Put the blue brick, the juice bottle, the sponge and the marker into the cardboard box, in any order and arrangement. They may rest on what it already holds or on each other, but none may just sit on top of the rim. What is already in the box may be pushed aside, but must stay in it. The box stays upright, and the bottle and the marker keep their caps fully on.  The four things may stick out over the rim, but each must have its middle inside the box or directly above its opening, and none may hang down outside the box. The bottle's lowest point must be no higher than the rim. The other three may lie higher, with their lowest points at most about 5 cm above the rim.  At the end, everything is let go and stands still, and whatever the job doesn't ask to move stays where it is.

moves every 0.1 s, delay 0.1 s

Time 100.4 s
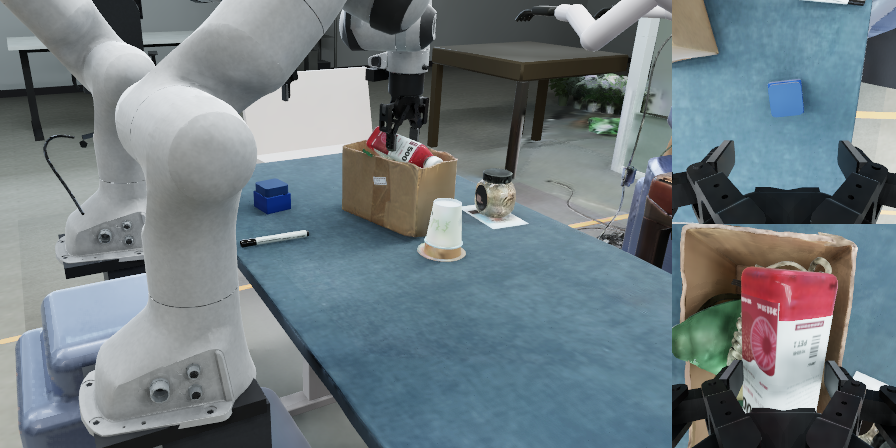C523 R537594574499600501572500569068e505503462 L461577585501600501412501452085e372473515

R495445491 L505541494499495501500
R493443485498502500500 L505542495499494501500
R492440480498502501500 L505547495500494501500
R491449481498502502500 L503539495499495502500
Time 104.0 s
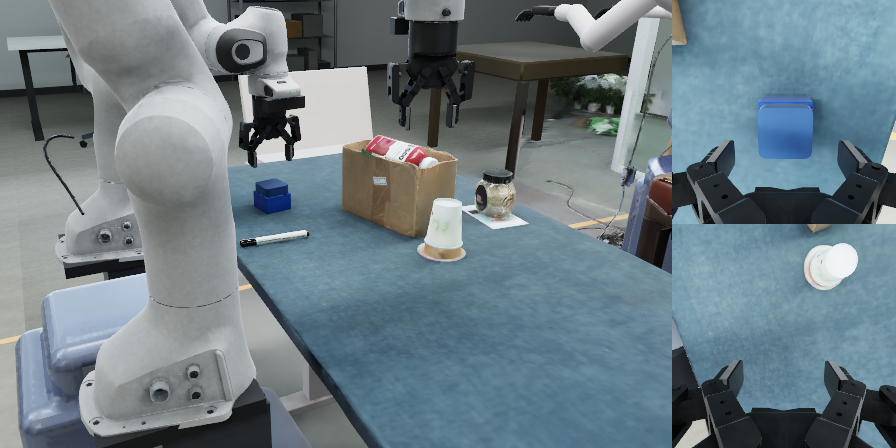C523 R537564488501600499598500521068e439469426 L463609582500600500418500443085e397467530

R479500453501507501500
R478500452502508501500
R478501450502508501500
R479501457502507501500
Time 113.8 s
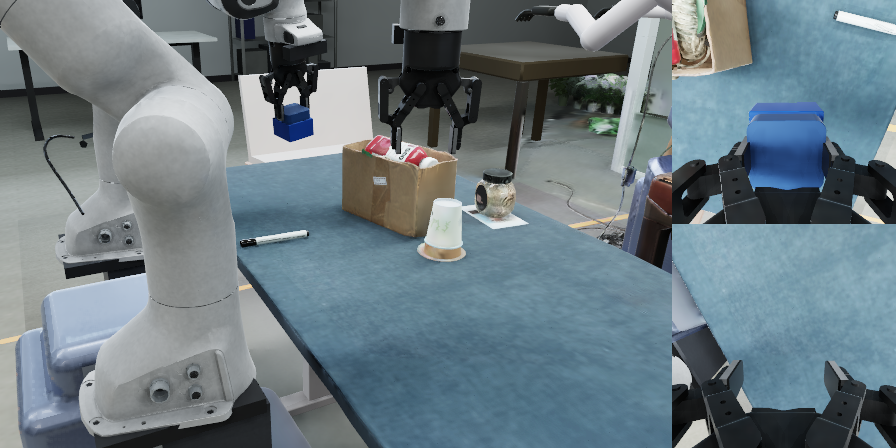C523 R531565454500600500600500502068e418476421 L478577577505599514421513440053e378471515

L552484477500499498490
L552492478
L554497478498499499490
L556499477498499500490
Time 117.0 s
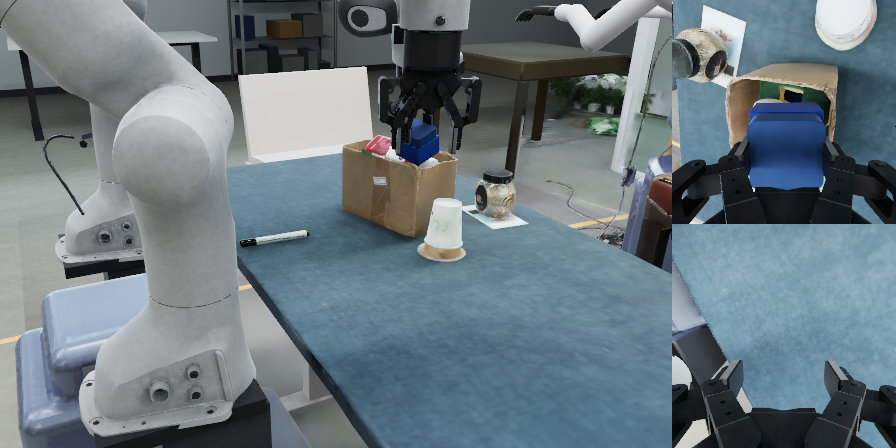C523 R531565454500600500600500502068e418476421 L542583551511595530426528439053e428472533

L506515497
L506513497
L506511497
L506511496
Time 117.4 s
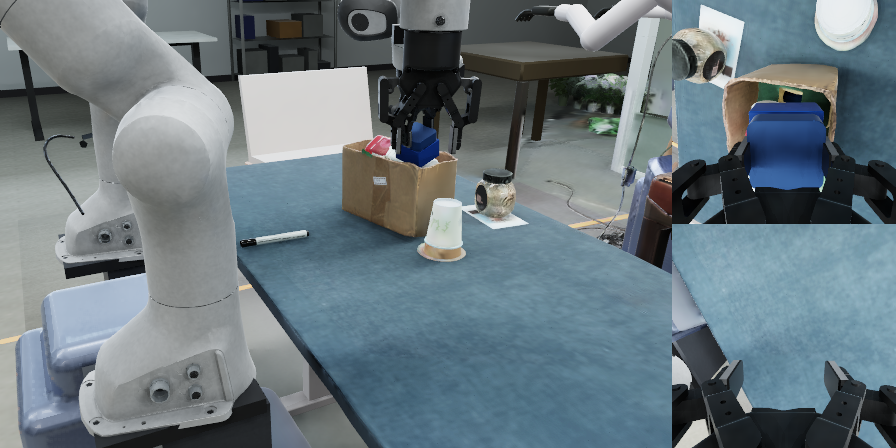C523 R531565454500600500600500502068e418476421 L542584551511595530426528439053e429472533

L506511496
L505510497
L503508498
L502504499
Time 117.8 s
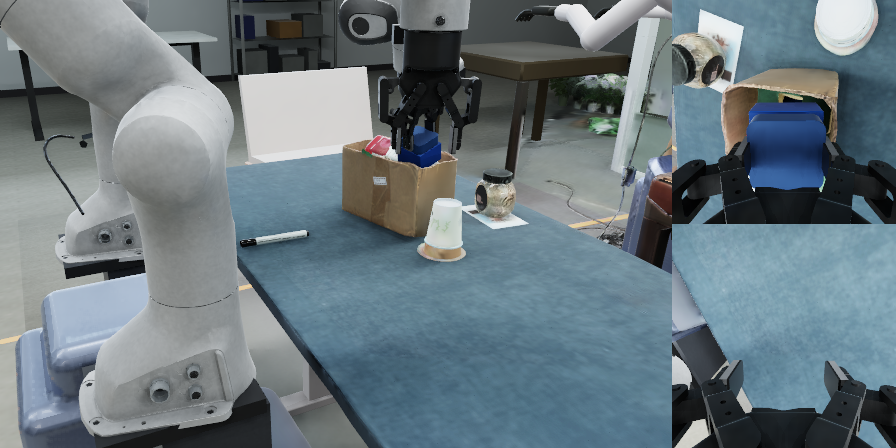C523 R531565454500600500600500502068e418476421 L543586550512595528426527439053e430473534

hold
L501498500
L501497500
L501497501
L501497501
L500498501
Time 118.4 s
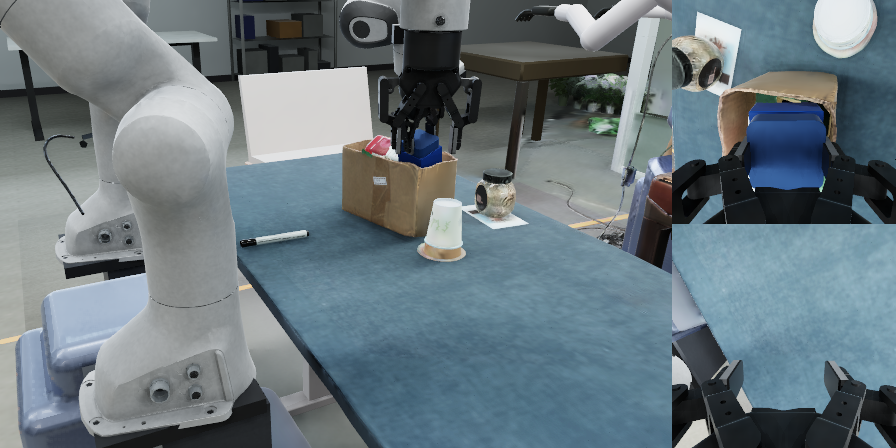C523 R531565454500600500600500502068e418476421 L543587550512595528426527439053e431473534

hold
hold
hold
L499499500500500500523
L499499500500500500523
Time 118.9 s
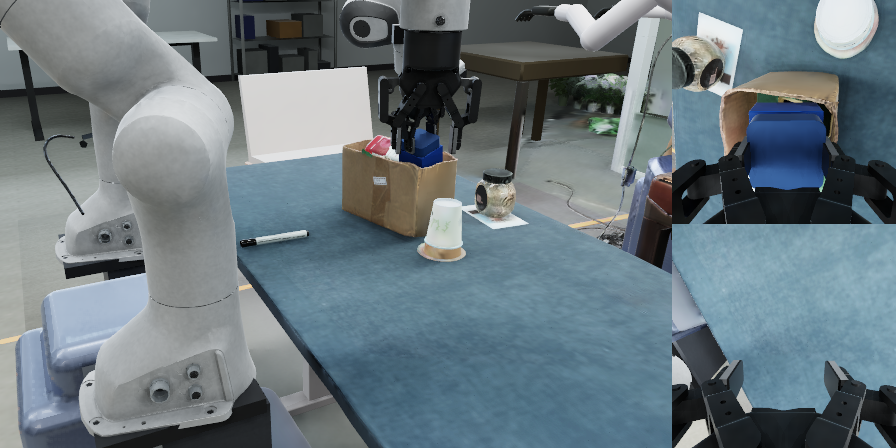C523 R531565454500600500600500502068e418476421 L544587550512595528426527439053e431473534

L499499500500500500523
L499499500500500500516
hold
hold
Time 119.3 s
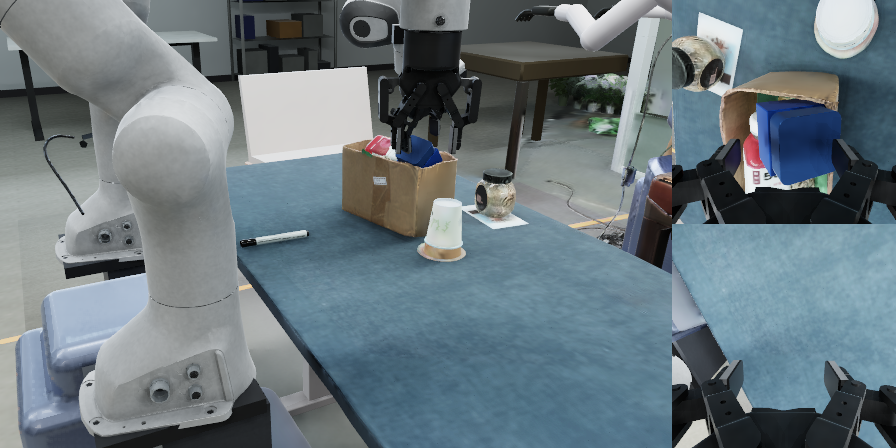C523 R531565454500600500600500502068e418476421 L544587550512595528426527439076e431473534

hold
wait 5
L493484499500505502500
L487469498500509504500
L474467494499516506500
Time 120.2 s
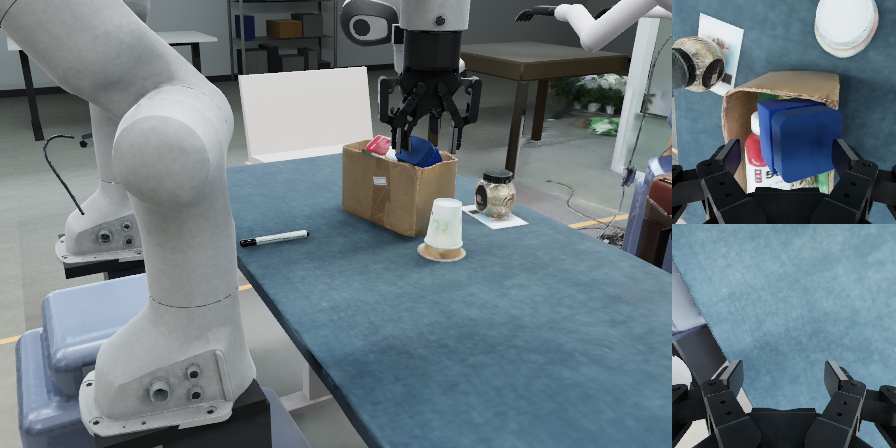C523 R531565454500600500600500502068e418476421 L543586550512595528424527441076e429473533

L462471490498520508500
L451482487498523508500
L444492486498525509500
L442498486497525509500
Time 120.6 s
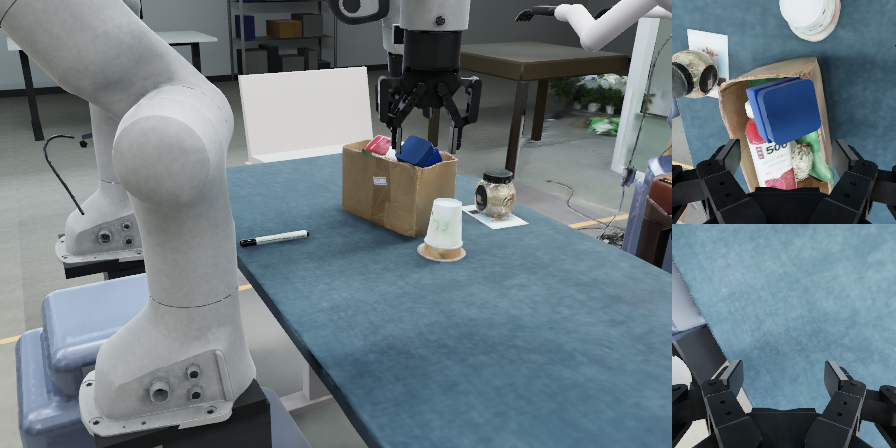C523 R531565454500600500600500502068e418476421 L536577549511596526412522458076e420469529

L442499487497526508500
L444499487497526508500
L445499487497526507500
L445499487496526507500
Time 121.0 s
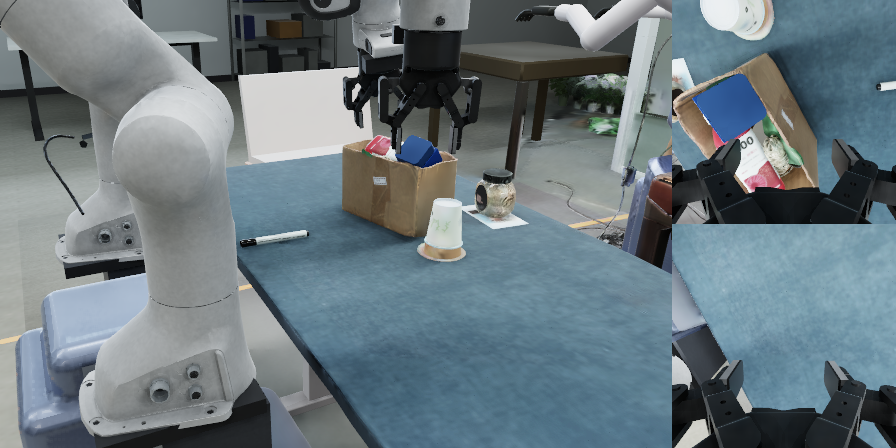C523 R531565454500600500600500502068e418476421 L521576546508597522402512483076e407467523

L445499486496526506500
L446500486496526506500
L446500486496526505500
L446503486495526505500
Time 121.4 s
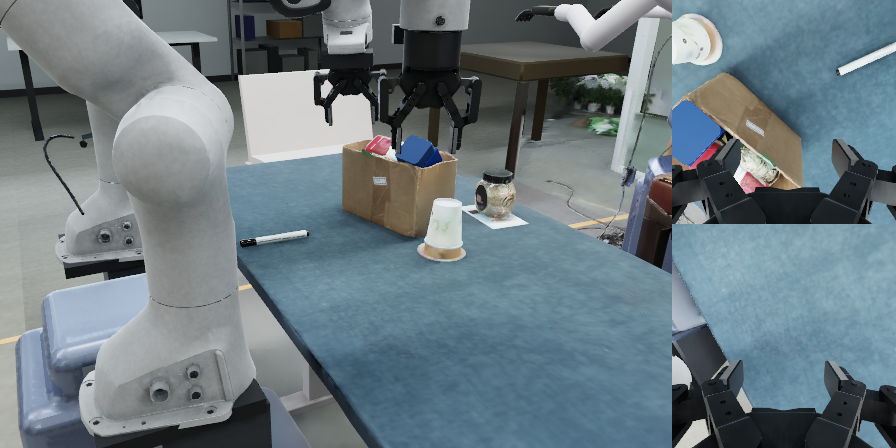C523 R531565454500600500600500502068e418476421 L506576543506598519401504509076e393468520

L447506486495526505500
L448512486495526504500
L450516486494527504500
L454524486494527504500
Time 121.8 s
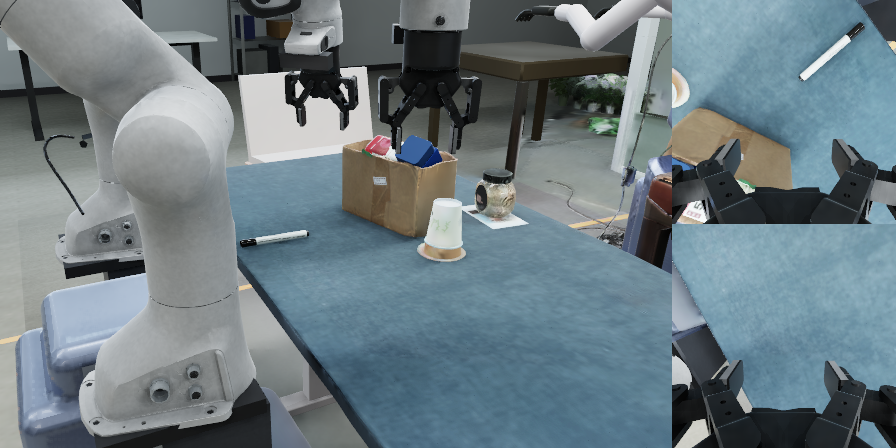C523 R531564454500600500600500502068e418476421 L492578540504599515407498536076e380470520

L458529486494527504500
L464534487494527503500
L471538488493527502500
L477542490493527501500
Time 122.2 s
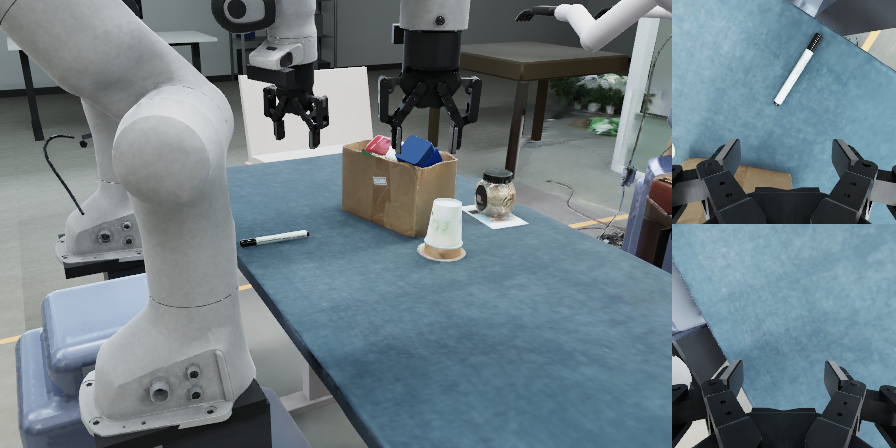C523 R531564454500600500600500502068e418476421 L480586538501599511420495560076e372472522

L482545492493526501500
L487545493494525502500
L492543495495523502500
L496538496496519503500
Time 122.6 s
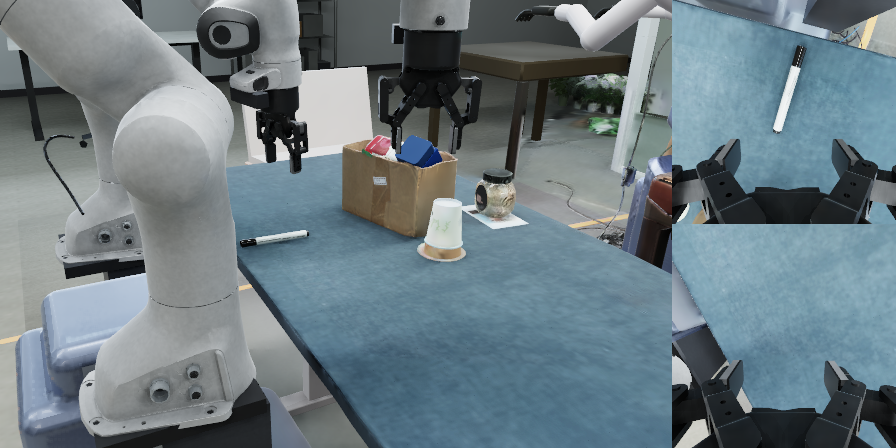C523 R531564454500600500600500502068e418476421 L473598536502600504439498579076e373472526

L500534498498515503500
L501529499498512502500
L502526500499510502500
L502522501499508501500
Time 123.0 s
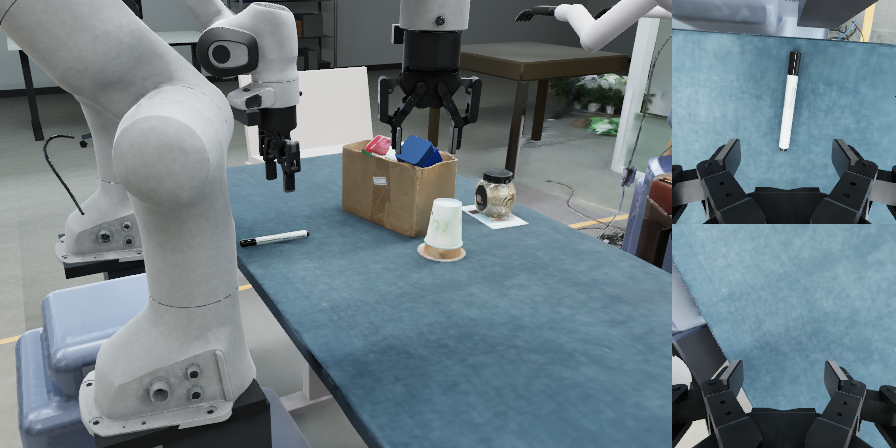C523 R531564454500600500600500502068e418476421 L472606534501600501451499587076e381469528

L502519502500507501500
L502517502500506501500
L502516502499505501500
L501516501499505500500
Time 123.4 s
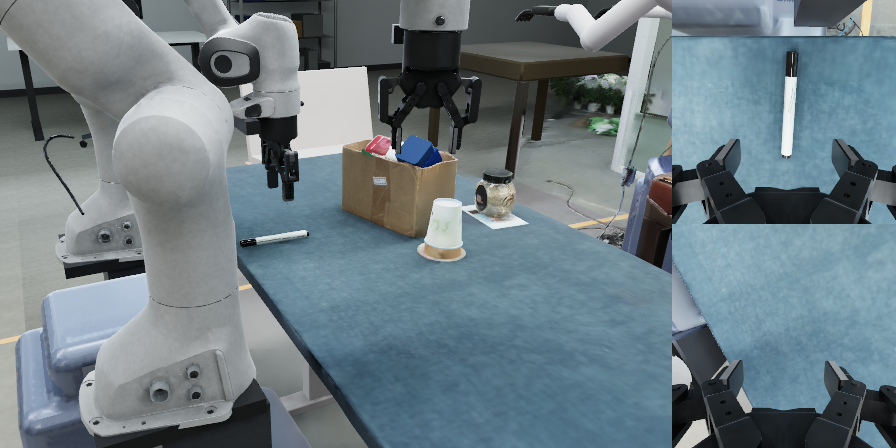C523 R531564454500600500600500502068e418476421 L472610534500600501456499590076e387468530

L501515502499505500500
L501512502500504500500
L502509502
L502507501
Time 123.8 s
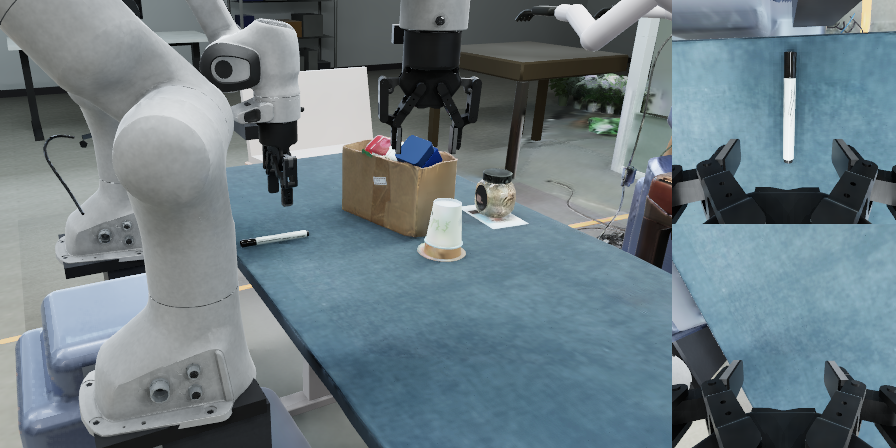C523 R531564454500600500600500502068e418476421 L472612535500600500460500592076e391468532

L503505501
L503505501
L502505501
L501504501e510499496
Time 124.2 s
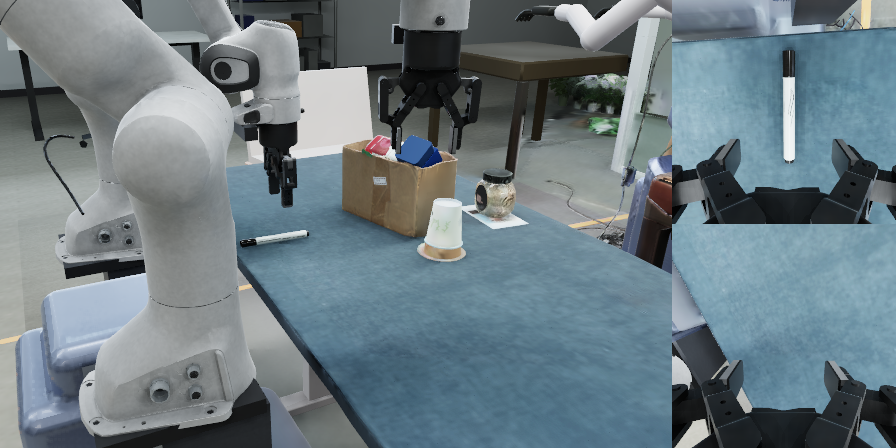C523 R531564454500600500600500502068e418476421 L472613535500600500462500592076e392468534

L501503501e507499494
Le505499494
L502499501e502499493
L502498501e500500493
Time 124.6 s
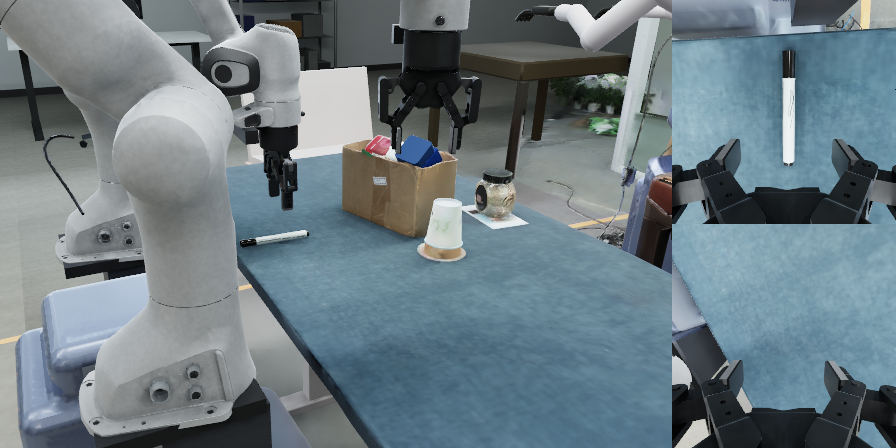C523 R531564454500600500600500502068e418476421 L472614535500600500461500592076e394467534

Le499500493
hold
hold
L498500500
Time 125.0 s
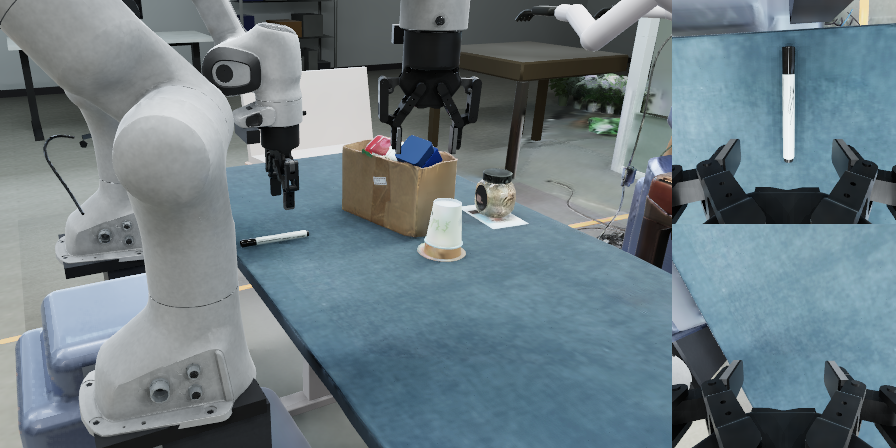C523 R531564454500600500600500502068e418476421 L473614535500600501461499592076e394467533

L498500500
L498500500
L496515501499500500474
L495526501499500500474
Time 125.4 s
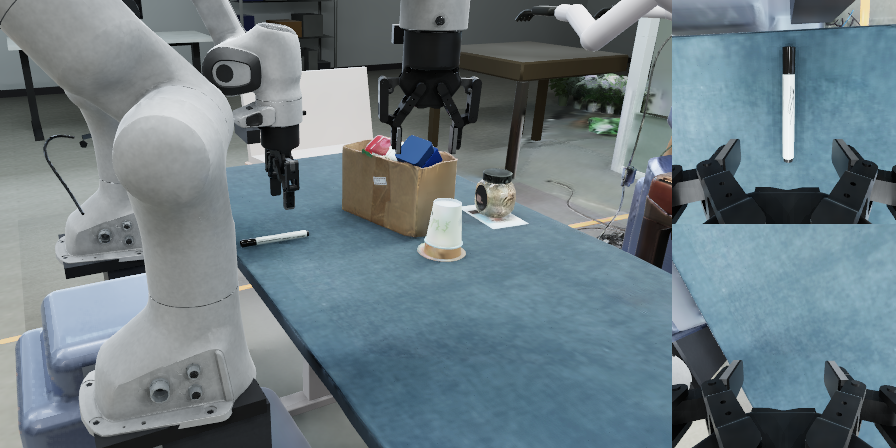C523 R531564454500600500600500502068e418476421 L473614535500600500460500592075e396467534

L495535501500501500477
L494531500501502501492
L496529500502502501500
L498525500502502501500
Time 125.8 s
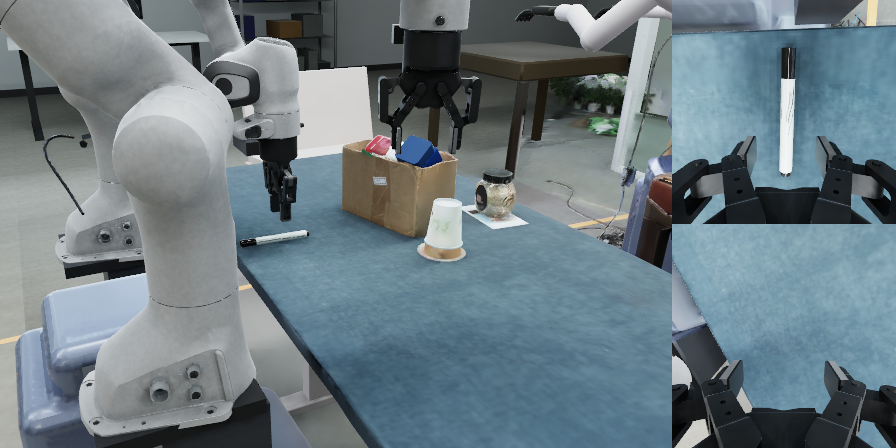C523 R531564454500600500600500502068e418476421 L472621536500600499459501591050e405467535

L501521499
L502518499
L503515500
L503513501
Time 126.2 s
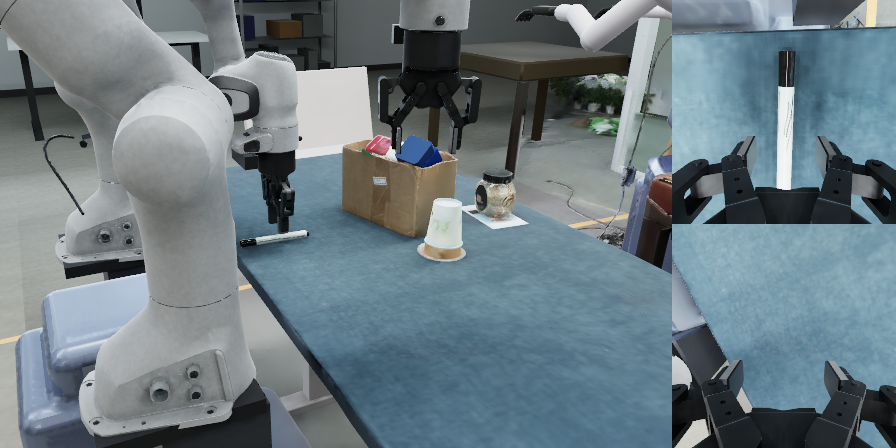C523 R531564454500600500600500502068e418476421 L471627535499600499458500591050e415469533

L503512501
L503512501501503499500
L503512500501503499500
L503509498501503500500
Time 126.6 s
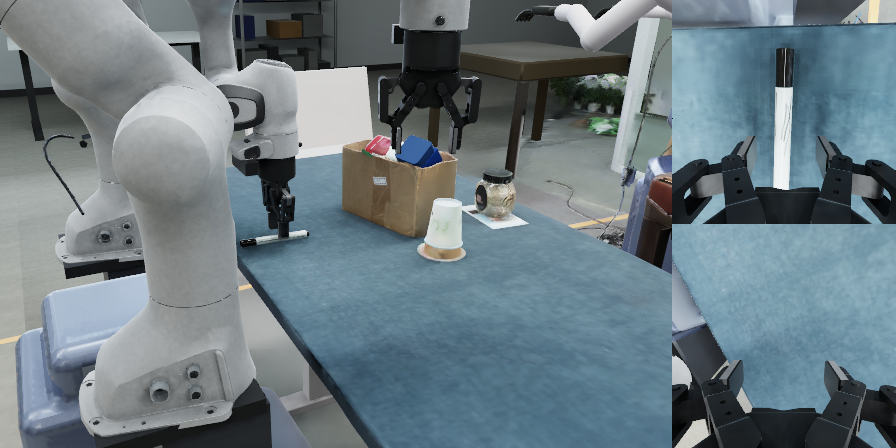C523 R531564454500600500600500502068e418476421 L471631536500600499458501591050e421470529

L504506500501503500500
L505503502
L505501502
L504500502
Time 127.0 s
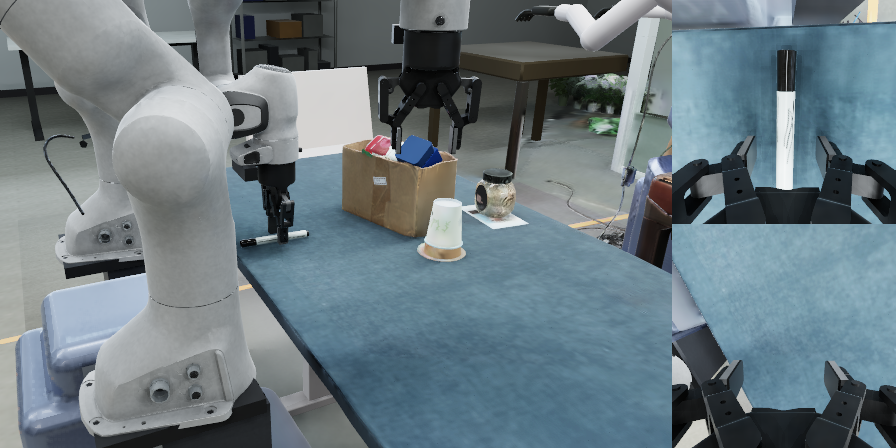C523 R531564454500600500600500502068e418476421 L470633535499600499459500591050e425471526

L504500501
L503500501
L502500500
hold
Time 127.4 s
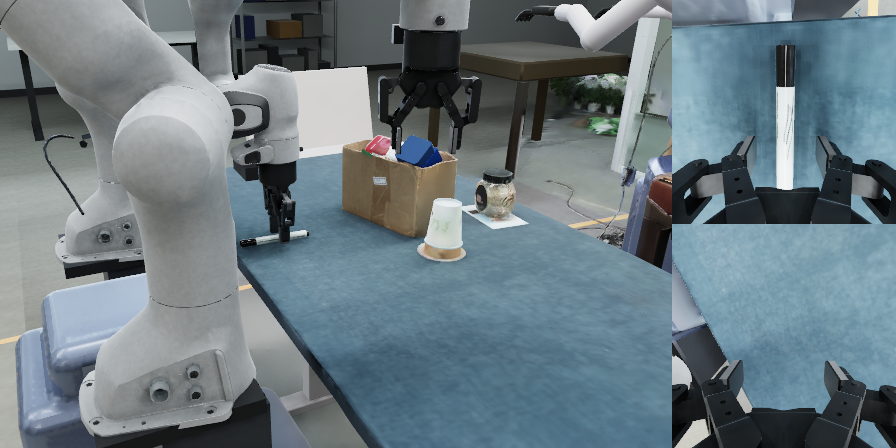C523 R531564454500600500600500502068e418476421 L471632535500600499460500592050e425471526

hold
hold
L500500500501500500460
L500500500501500500460
L500500499500500500460
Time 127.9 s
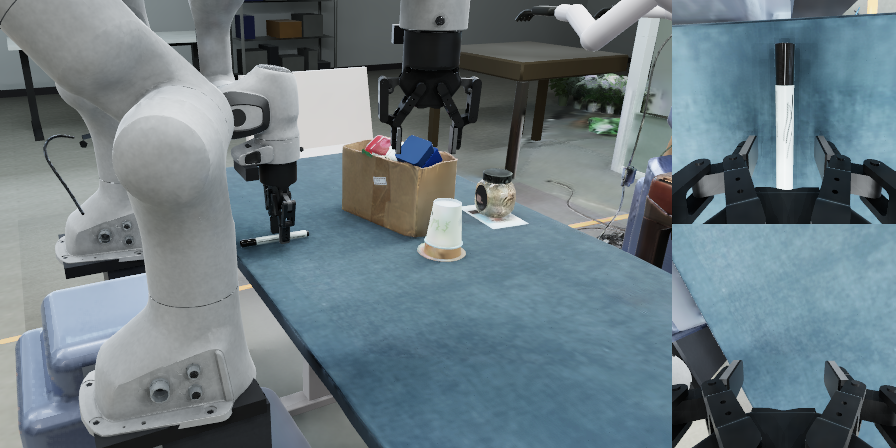C523 R531564454500600500600500502068e418476421 L471633536500600500461500592040e426471526

L500500499500499500468
L500500498500499500484
L499500499500499500486
L499500499500499500486
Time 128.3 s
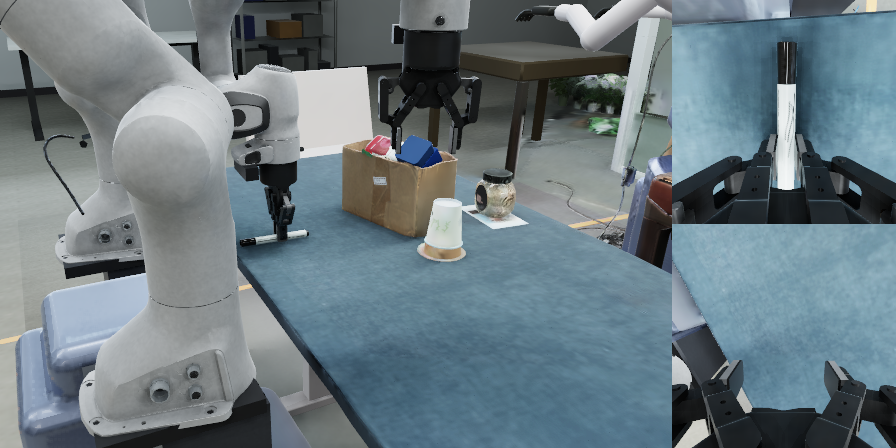C523 R531564454500600500600500502068e418476421 L472632536500600500461500592014e426471526

L499500499500499500486
hold
hold
hold
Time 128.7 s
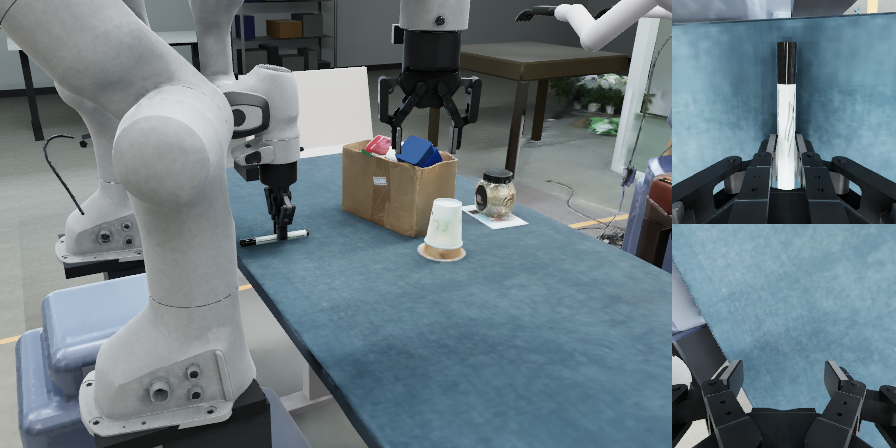C523 R531564454500600500600500502068e418476421 L472632536500600500460500592014e426471526

hold
L500481500499496499490
L500462500499491499490
L500448502497482497490e400488559
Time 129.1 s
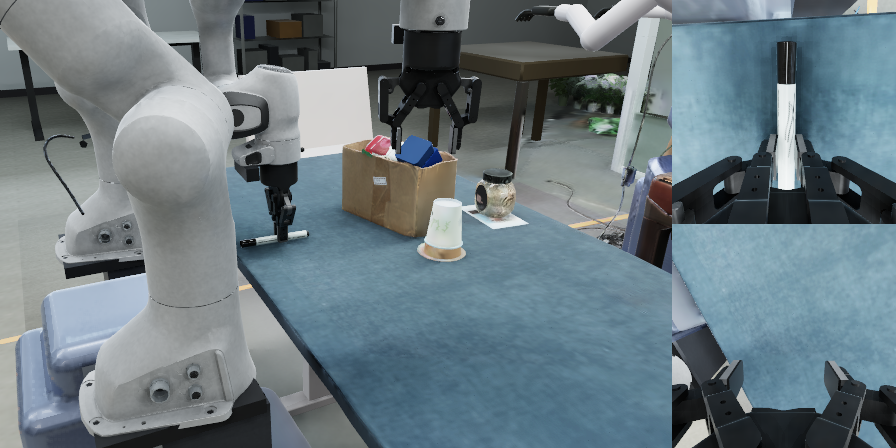C523 R531564454500600500600500502068e418476421 L472632535500600500460499592014e424471528

L499434505495475495490e365499593
L501424506493470493490e346511600
L500420499491466492490e339524597
L501421493488465492490e346537585
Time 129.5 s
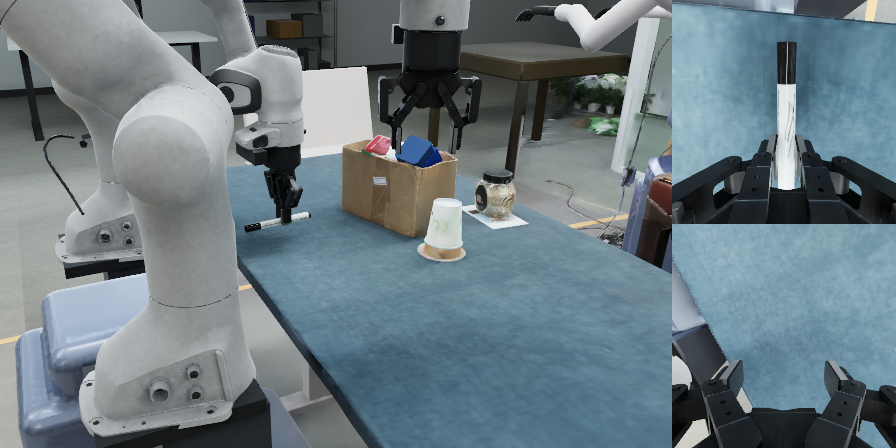C523 R531564454500600500600500502068e418476421 L473622539500600503445497583014e407469538

L503425489486468492490e364545565
L506433491486472492490
L507442496488474494490
L509449502489474496490
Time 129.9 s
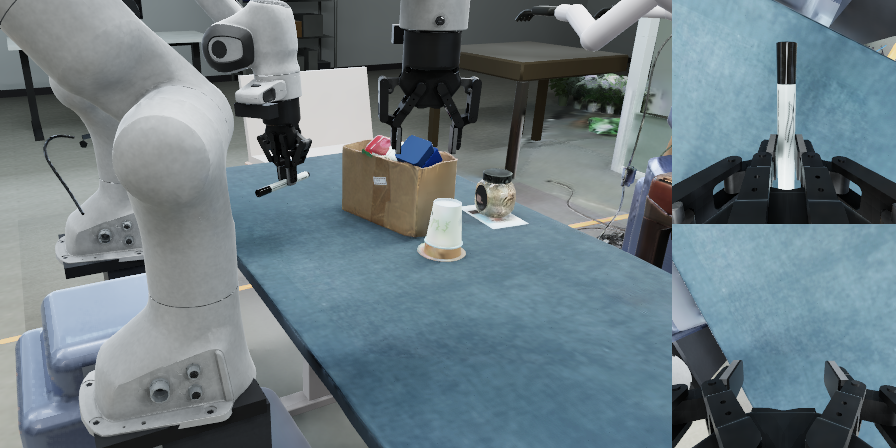C523 R531564454500600500600500502068e418476421 L476602540508600496420509560014e373477555

L511452505489474498490
L516455509489474499490
L519457511488475499490
L522461514488475500490
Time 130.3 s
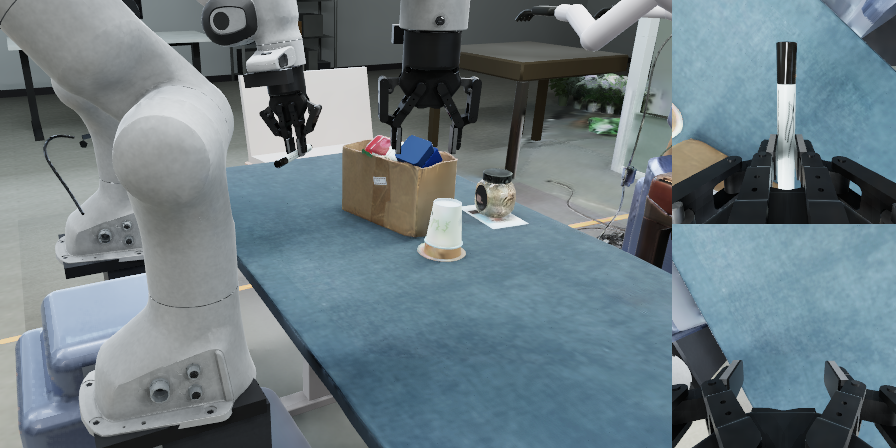C523 R531564454500600500600500502068e418476421 L481588544515599492407517534014e363482556

L524465516487475500490
L527471519487475501490
L529478522487475501490
L532487525487476503490
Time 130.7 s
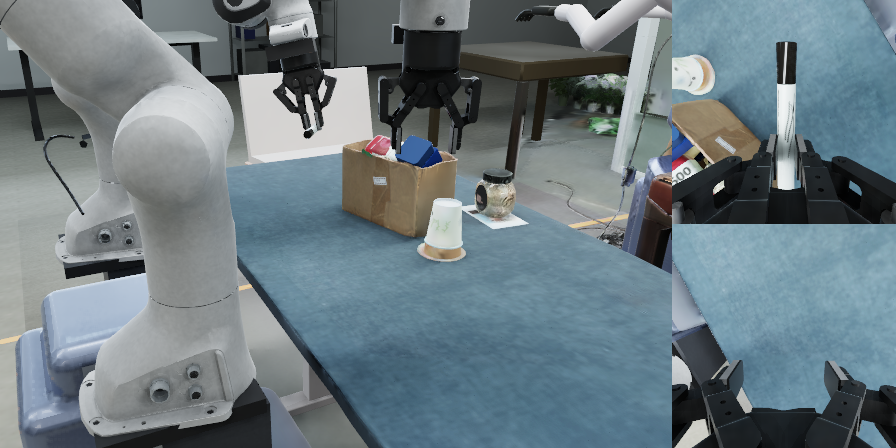C523 R531564454500600500600500502068e418476421 L490577550521597487403522506014e363481556

L536493526487476503490
L540499525487476503490
L542502525487476503490
L543504526487476503490
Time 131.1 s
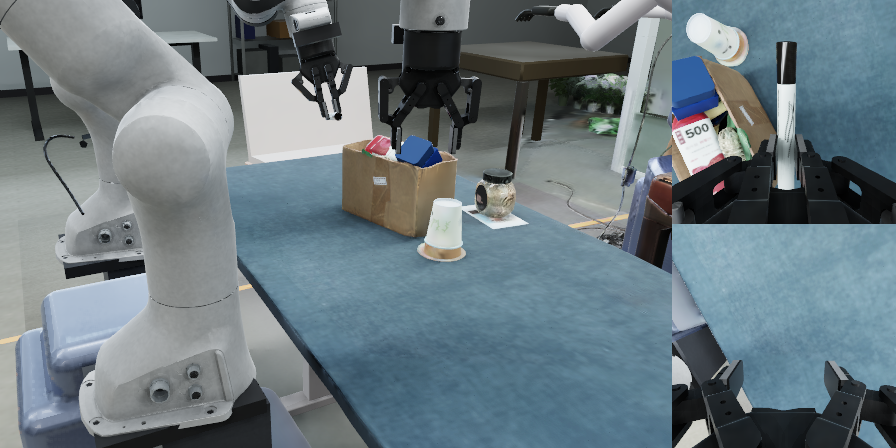C523 R531564454500600500600500502068e418476421 L499574559525595482405521478014e372478556

L543504527487475503490
L543506528486475503490
L542508528486476503490
L537519525488480503490
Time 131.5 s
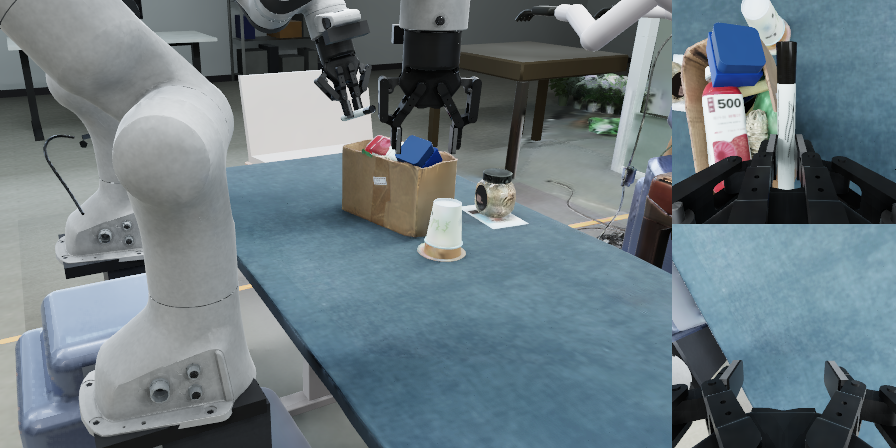C523 R531564454500600500600500502068e418476421 L511575568529593477414515452014e386474556

L532527521490483503490
L523527514493489502490
L514528508497495501490
L507526503
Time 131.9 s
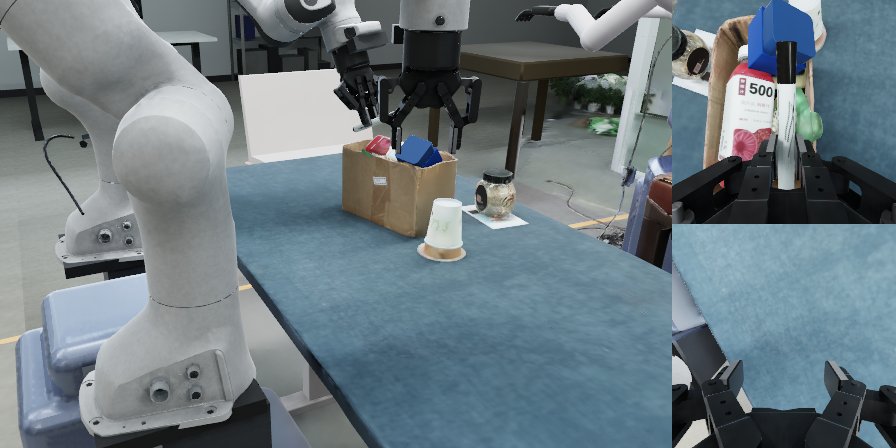C523 R531564454500600500600500502068e418476421 L520582574531592475424508435014e401472556

L503524500
L501522498497502499490
L500519497497502499490
L499516497496502499490e511502502
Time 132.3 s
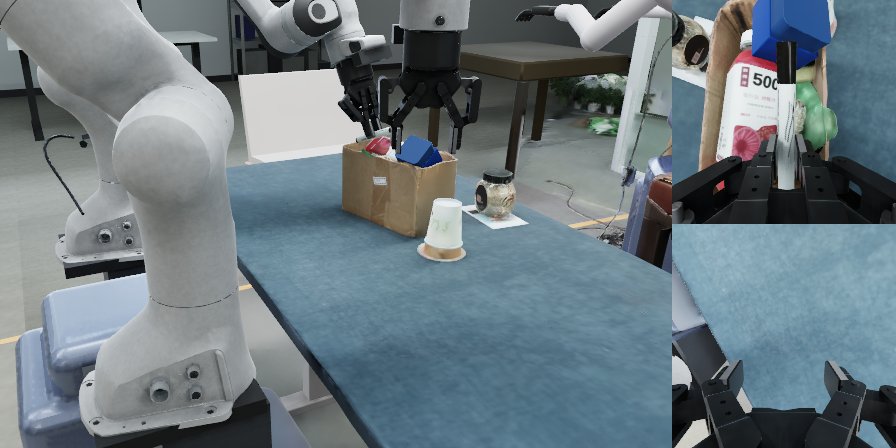C523 R531564454500600500600500502068e418476421 L521589575531592476425508434014e408472554

L499514496496502499490
L498514496497502499490
L498513496498502499490
L498513495497502499490
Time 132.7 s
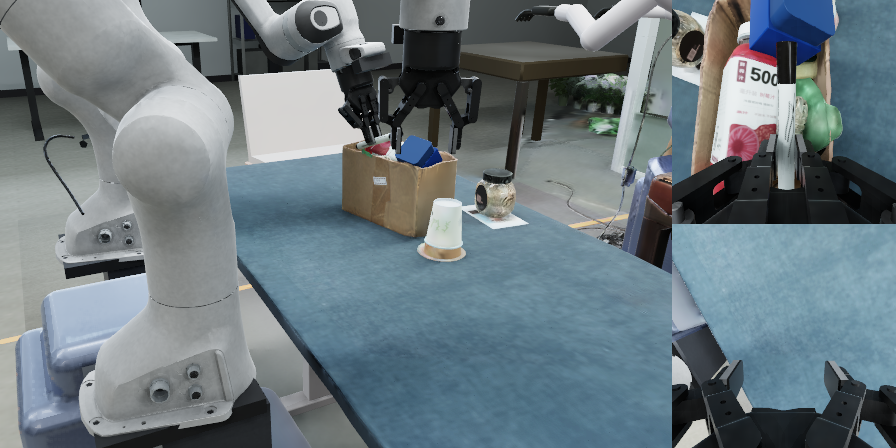C523 R531564454500600500600500502068e418476421 L521592576531592476425508434014e410472555

L497512495497502499490
L497510494497502500490
L497508494497502499490
L496507494497502499490
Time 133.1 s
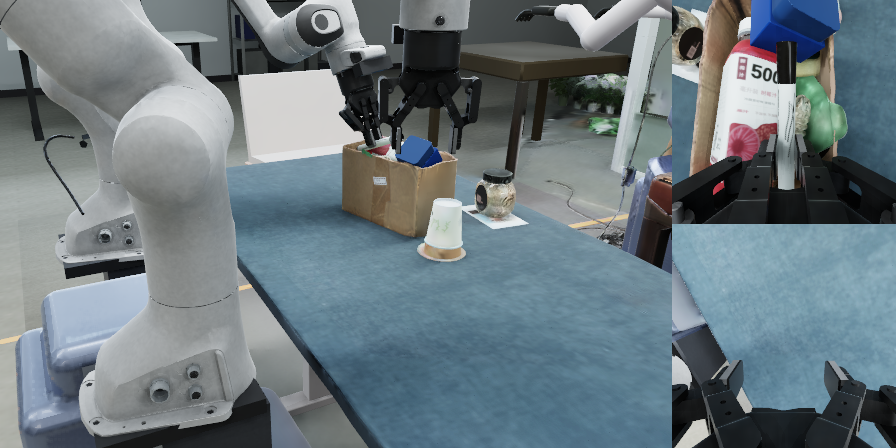C523 R531564454500600500600500502068e418476421 L522594576531592476425508434014e411473556

L496507494497502499490
L496507494496502500490
L496506494497502500490
L497504495497502500490
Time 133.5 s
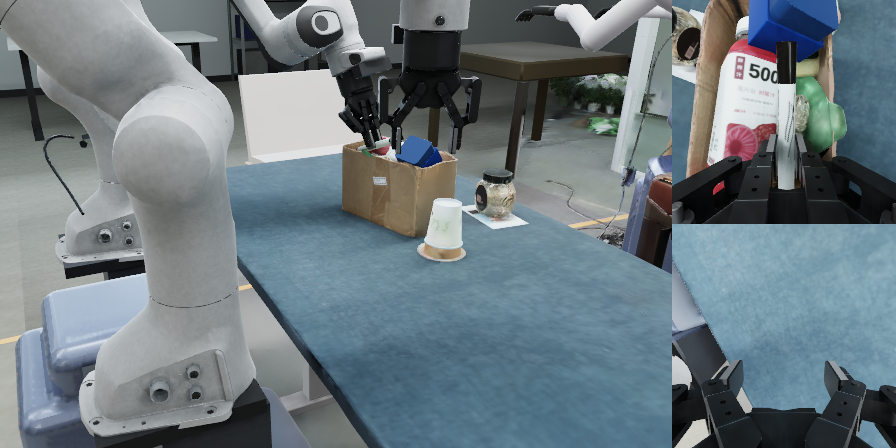C523 R531564454500600500600500502068e418476421 L521595576531592475425508434014e412473556

L499502496
L500501497
L500500498
L501499499
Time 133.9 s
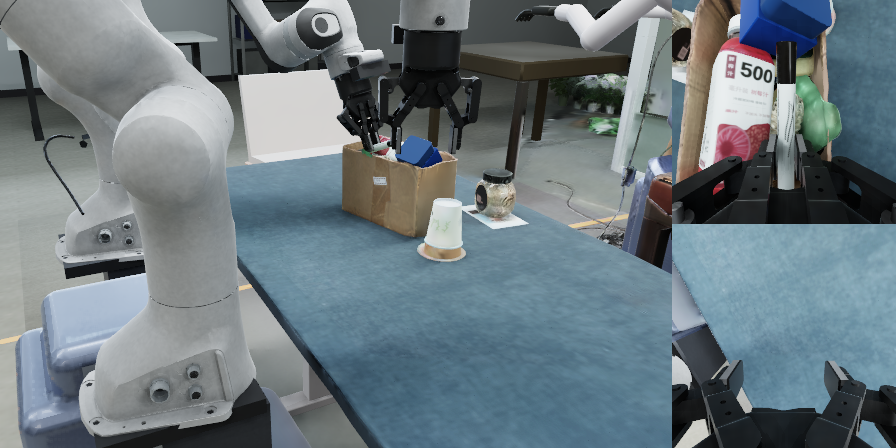C523 R531564454500600500600500502068e418476421 L521596575531591474424507435014e412473556

L501498499
L502498500
L502498500
L502498500
L502498500
L502498500
hold
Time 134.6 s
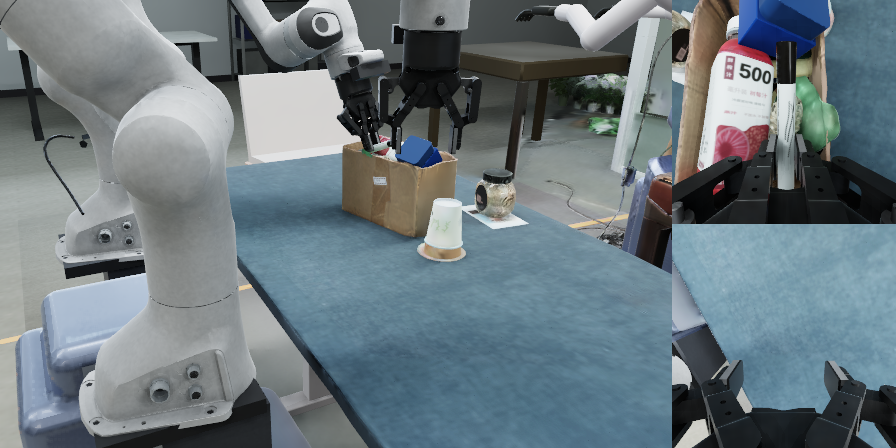C523 R531564454500600500600500502068e418476421 L521596574531591473424506435014e412473556

hold
hold
hold
hold
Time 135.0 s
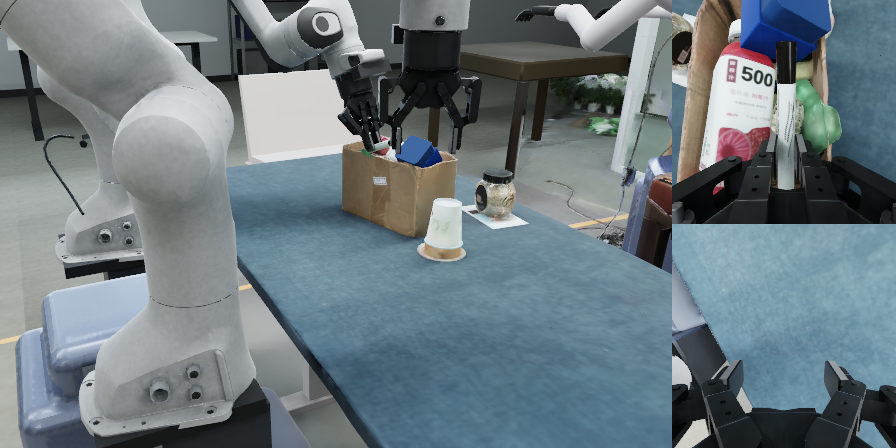C523 R531564454500600500600500502068e418476421 L521595574531591473424506435014e412473557

hold
hold
L499501501501500500514
L499501501501500500513
L499501501501500500513
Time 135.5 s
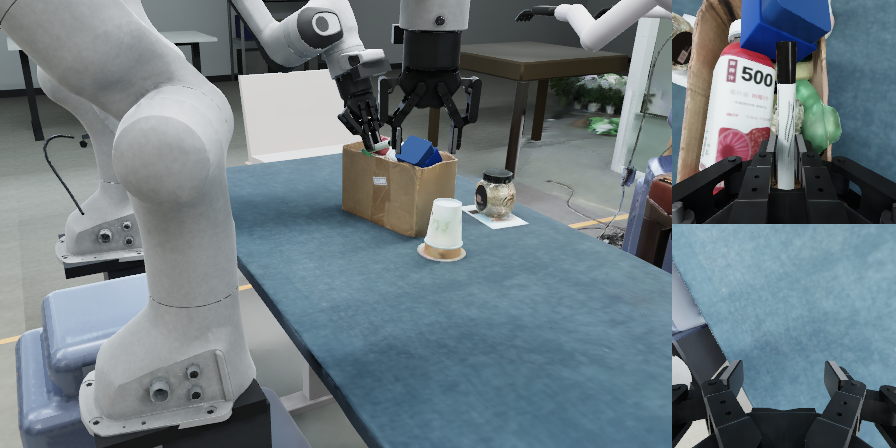C523 R531564454500600500600500502068e418476421 L521595574531591472424506435018e412473557

hold
hold
hold
hold
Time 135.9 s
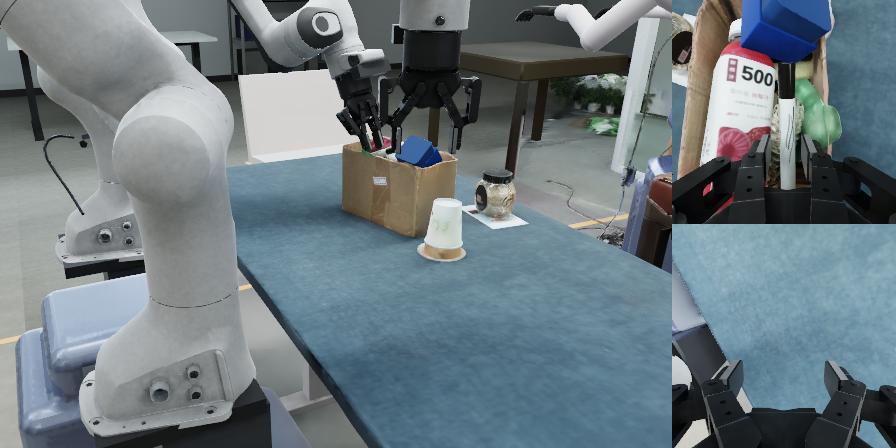C523 R531564454500600500600500502068e418476421 L521595574531591472424506435027e412473557

hold
hold
hold
hold
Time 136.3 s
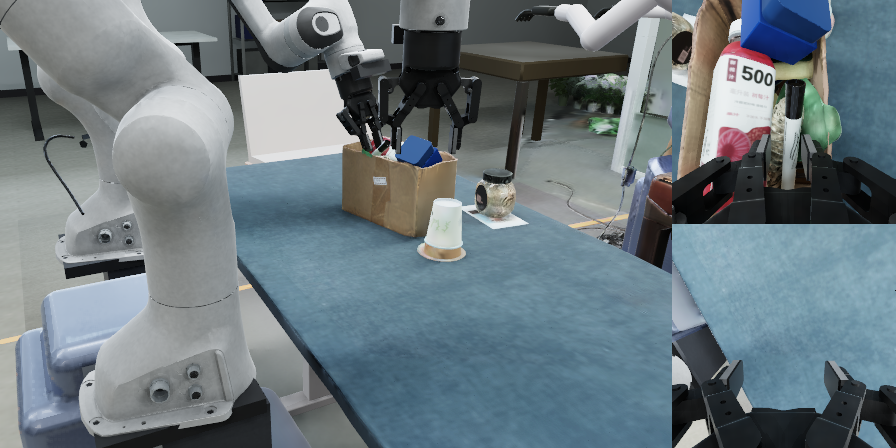C523 R531564454500600500600500502068e418476421 L521595574531591473424506435027e411473557

L500480500502500501500
L500464499502500502500
L498462500503500503500
L504460500508499511500
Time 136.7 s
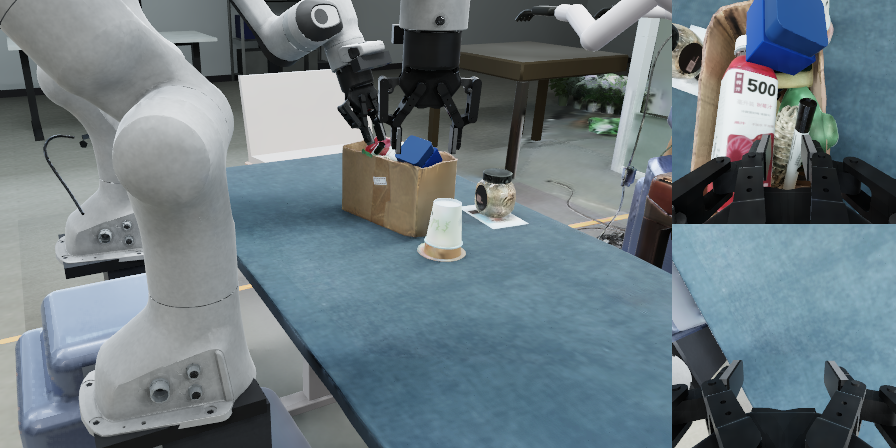C523 R531564454500600500600500502068e418476421 L522589574533590473423509436027e409472555

L511460498512497517500
L521458493516497522500
L528457492519497524500
L532459492521497524500
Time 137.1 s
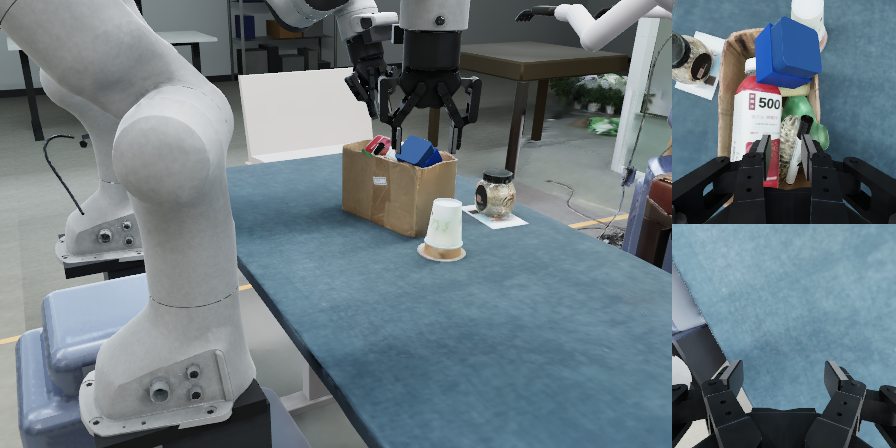C523 R531564454500600500600500502068e418476421 L525575571523595479422505438027e408470547

L534460495523497525500
L525475500519497519500
L517488504515496513500
L508499506510496508500
